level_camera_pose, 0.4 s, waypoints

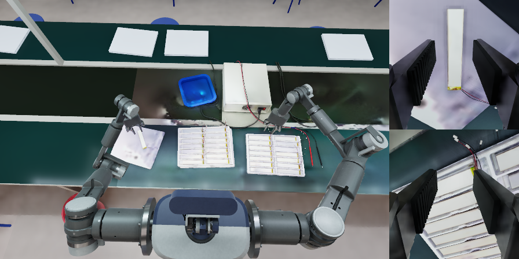R 441 1190 542, -2 100 -4, 88 0 -48, 35. L -325 1188 537, 0 100 1, 92 -1 39, 35. Camera 1275, 0 91 42, 100 -1 0
R610797385498600496588500452035 L419797384500600501592499539035

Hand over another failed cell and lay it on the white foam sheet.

R650802380500600499592500461037 L419797384500600501592499539037
